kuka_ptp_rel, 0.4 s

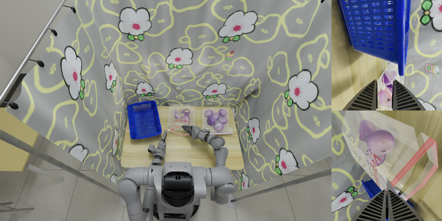R joints -88 -7 12 -117 139 -30 -62, 481 -81 117, 59 66 -46, -64 5 -77, 1. L joints 117 -8 9 -121 -77 8 0, 439 69 75, 94 -21 -26, 26 -2 97, 30. Camera -179 38 1428, 53 2 -85, 1 -100 -2

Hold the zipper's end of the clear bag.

R: GRIP(0.0)
L: PTP_REL {A1 -5.39, A2 -0.70, A3 -0.82, A4 4.35, A5 -0.24, A6 0.20, A7 1.00}
L: GRIP(26.7)
